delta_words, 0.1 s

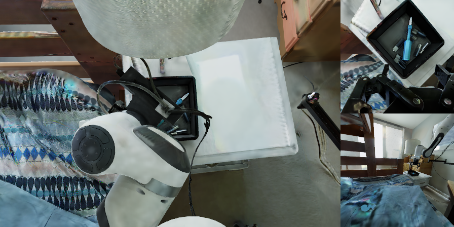R -59 808 156, 15 95 29, 77 7 -63, 88. Camera 1034, -1 98 22, 100 1 0

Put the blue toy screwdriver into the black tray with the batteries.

done
